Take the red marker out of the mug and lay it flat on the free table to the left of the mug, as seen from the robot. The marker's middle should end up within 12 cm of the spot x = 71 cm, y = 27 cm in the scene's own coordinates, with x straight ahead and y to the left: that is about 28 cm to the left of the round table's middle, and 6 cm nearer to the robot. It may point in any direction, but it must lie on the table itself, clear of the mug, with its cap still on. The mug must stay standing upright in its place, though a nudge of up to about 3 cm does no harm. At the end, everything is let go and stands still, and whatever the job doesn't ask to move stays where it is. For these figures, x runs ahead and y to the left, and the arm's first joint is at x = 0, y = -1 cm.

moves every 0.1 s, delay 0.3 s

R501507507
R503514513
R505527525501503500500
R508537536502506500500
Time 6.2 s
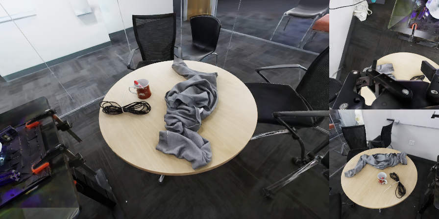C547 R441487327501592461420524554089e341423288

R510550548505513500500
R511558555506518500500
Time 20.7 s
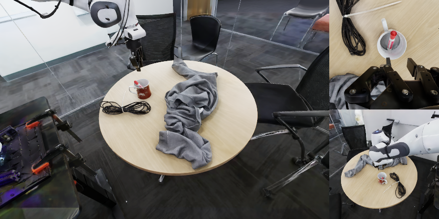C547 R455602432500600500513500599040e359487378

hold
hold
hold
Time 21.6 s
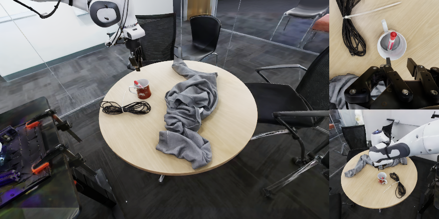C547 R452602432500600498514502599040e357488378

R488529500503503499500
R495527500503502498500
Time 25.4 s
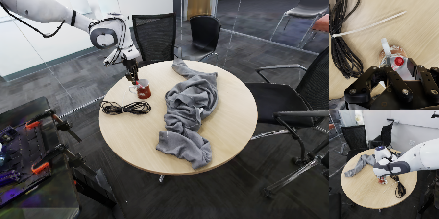C547 R443624432500600499518501598040e356497379

R500500499500500500460
R500500499500500500460
R500500499500500500463
R500500500500500500472
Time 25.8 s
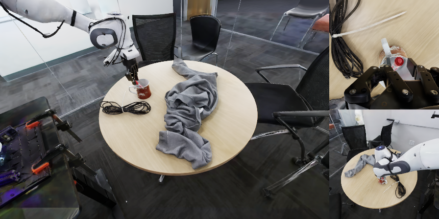C547 R443624432500600499518501598038e356497379

R500500500500500500481
R500500501500500500484
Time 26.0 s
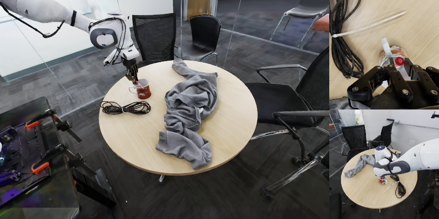C547 R443624432500600499518501598019e356497379

R500500500500500500484
R500500500500500500484
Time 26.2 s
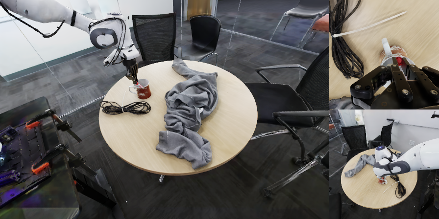C547 R443624432500600499518501598017e356497379

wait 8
R498491501
R496481501
R492463502
R490448501
R485431501498499496490
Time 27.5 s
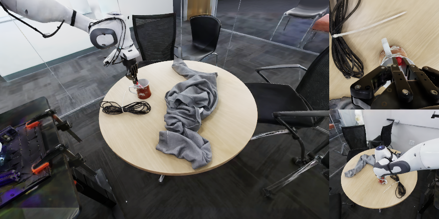C547 R443623433500600500518500598017e355496379

R482420501497499493490
R479433513496498485490e451465487
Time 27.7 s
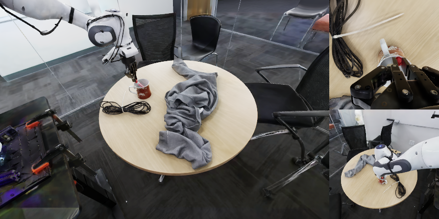C547 R442617434501600501517499598017e353492379

R477450526495497477490e445487489
R482492534494496471490
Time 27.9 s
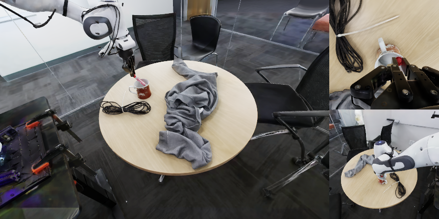C547 R441607436504600501515498599017e349487377

R490528538495496466490
R500555536495495463490
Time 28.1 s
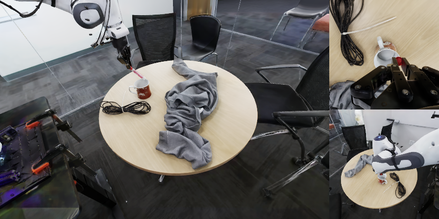C547 R437597439511599500513499599017e342482376

R510571536495494460490
R514577537496493459490
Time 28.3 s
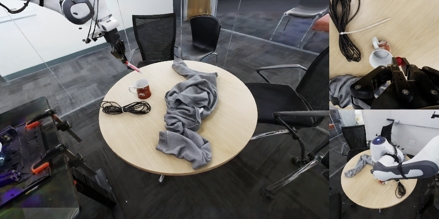C547 R431596445523597499511499599017e334485375

R514578540497492459490e501620490
R513572539499492463490e519598491
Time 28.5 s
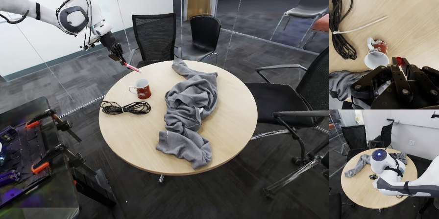C547 R429605448538592497509500600017e328496375

R510566539500492467490
R506557535502494478490
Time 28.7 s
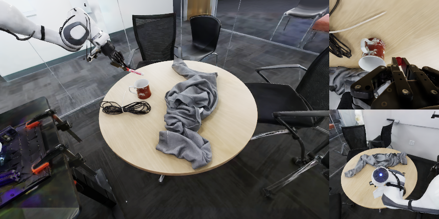C547 R430616451554584495507502600017e326510374

R505549532503495488490
R505539528504497495490
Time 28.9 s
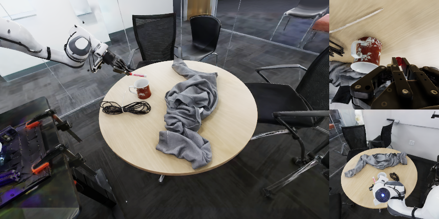C547 R431626454569572495503504600017e328521373

R505531523504498498490
R504525517
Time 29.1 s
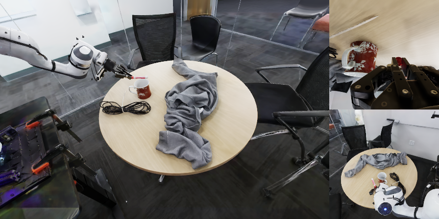C547 R431634457576565497501504600017e333527374

R501523511
R499520507
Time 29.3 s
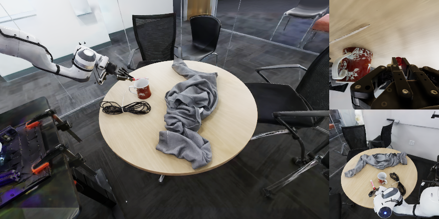C547 R432637460576565499499502600017e339528374

R498518504
R498516503
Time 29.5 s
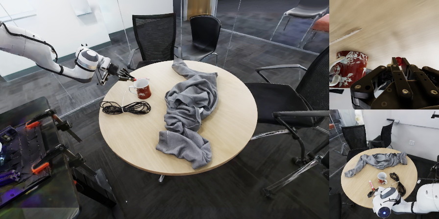C547 R433640462576565501499500600017e343529375

R499514502
R500512500
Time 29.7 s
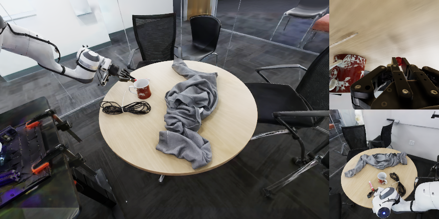C547 R432642463576565501498500600017e346529375

R500510499
R501509498e512508498
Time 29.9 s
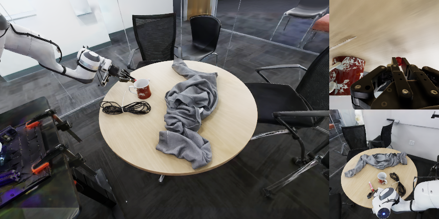C547 R432643464576565501498500600017e347530375

R500508498e511507498
R500508498
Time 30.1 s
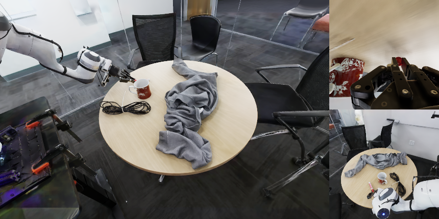C547 R432643464576565501498500600017e348530375

R500505499
R500503500
